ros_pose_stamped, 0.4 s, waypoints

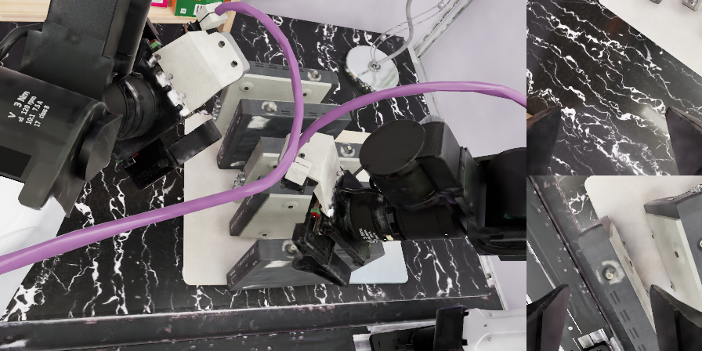R 147 -18 239, 25 49 -83, 89 -45 0, 66. L 283 173 281, 56 -48 -67, -80 -53 -28, 86. Camera 5 202 697, 42 -33 -85, -14 -94 29
right_pose: {position: {x: 0.1470, y: -0.0181, z: 0.2393}, orientation: {x: -0.816, y: -0.502, z: -0.246, w: 0.149}}
right_gripper: {position: 0.0659}
left_pose: {position: {x: 0.2829, y: 0.1729, z: 0.2806}, orientation: {x: 0.778, y: -0.481, z: 0.399, w: 0.065}}
left_gripper: {position: 0.0861}

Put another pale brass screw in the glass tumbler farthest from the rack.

right_pose: {position: {x: 0.1468, y: -0.0182, z: 0.2257}, orientation: {x: -0.821, y: -0.505, z: -0.229, w: 0.138}}
right_gripper: {position: 0.0255}
left_pose: {position: {x: 0.2828, y: 0.1729, z: 0.2805}, orientation: {x: 0.778, y: -0.481, z: 0.399, w: 0.064}}
left_gripper: {position: 0.0872}
